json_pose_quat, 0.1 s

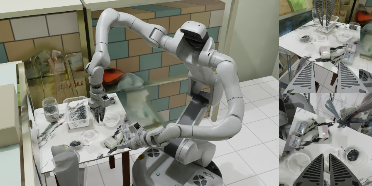R 426 -329 151, 1 0 -100, 99 -14 1, 17. L 434 -126 98, -6 -77 -64, -100 8 0, 79. Base. Camera 1316 726 1276, -63 -53 -56, -64 77 0
{"right": {"position": [0.426, -0.329, 0.151], "rotation": [0.002, 0.755, 0.656, 0.005], "gripper": 0.017}, "left": {"position": [0.434, -0.126, 0.098], "rotation": [0.311, 0.616, -0.664, 0.289], "gripper": 0.079}, "base": [0.000, 0.000, 0.000]}

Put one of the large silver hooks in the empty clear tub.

{"right": {"position": [0.453, -0.340, 0.141], "rotation": [0.000, 0.744, 0.668, 0.011]}, "left": {"gripper": 0.080}}
